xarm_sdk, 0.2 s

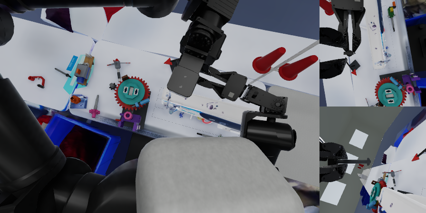R 396 -1 366, 29 93 -25, -91 17 -39, 9. L 384 12 424, 13 -5 -99, 20 98 -2, 25. Camera 149 58 863, 20 5 -98, 24 -97 0
right.set_servo_cartesian([396.0, -0.6, 365.5, -122.9, 62.6, -47.0])
right.set_gripper_position(87)
left.set_servo_cartesian([383.7, 11.7, 424.4, -178.8, 8.1, 168.8])
left.set_gripper_position(232)

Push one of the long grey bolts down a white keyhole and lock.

right.set_servo_cartesian([396.0, -0.6, 365.6, -122.9, 62.5, -47.0])
right.set_gripper_position(0)
left.set_servo_cartesian([383.6, 11.7, 413.2, -178.9, 8.0, 168.7])
left.set_gripper_position(231)
